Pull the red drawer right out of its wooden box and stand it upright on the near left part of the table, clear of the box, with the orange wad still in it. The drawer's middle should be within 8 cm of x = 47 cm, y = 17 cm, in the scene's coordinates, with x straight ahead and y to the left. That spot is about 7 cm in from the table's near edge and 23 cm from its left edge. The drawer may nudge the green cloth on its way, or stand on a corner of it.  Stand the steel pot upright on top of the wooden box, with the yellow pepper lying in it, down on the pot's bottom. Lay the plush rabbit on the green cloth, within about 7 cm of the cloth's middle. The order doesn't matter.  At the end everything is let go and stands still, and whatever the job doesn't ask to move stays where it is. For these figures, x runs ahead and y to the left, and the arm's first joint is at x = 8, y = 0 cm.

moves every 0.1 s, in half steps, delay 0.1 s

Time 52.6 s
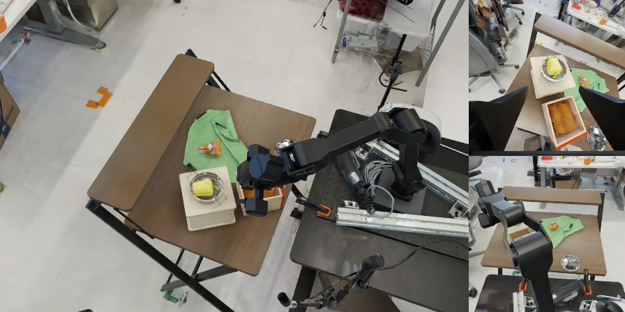C557 R496768398434572522509478597086

hold
hold
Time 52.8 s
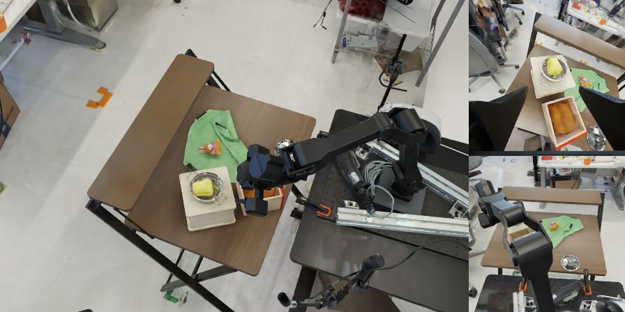C557 R496768398434572522509478597086

hold
hold
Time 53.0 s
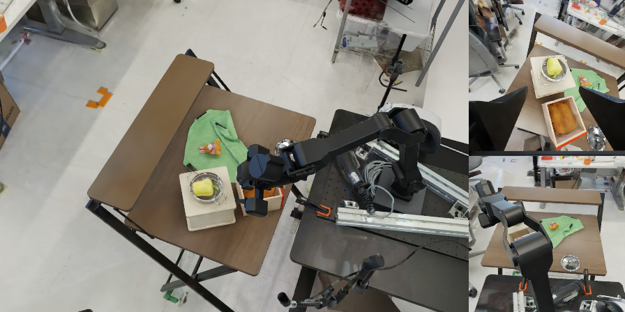C557 R496769398434572522509478597086

hold
hold
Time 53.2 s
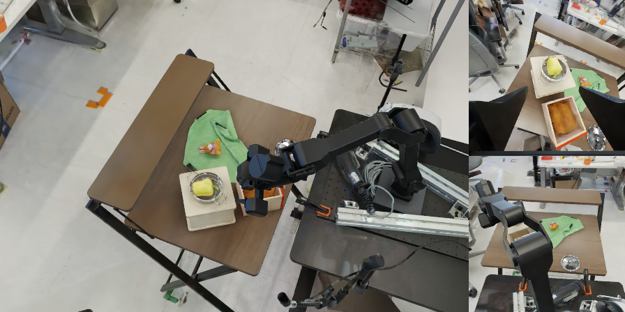C557 R496769398434572522509478597086

hold
hold
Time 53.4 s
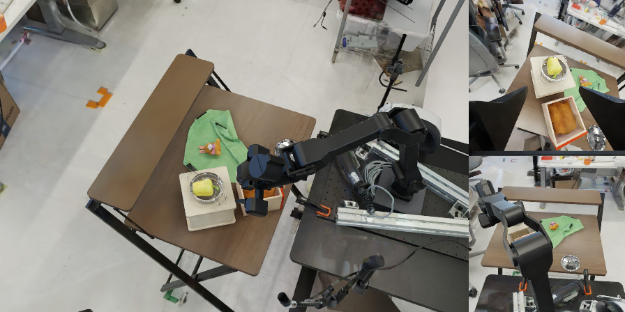C557 R496769398434572522509478597086

done
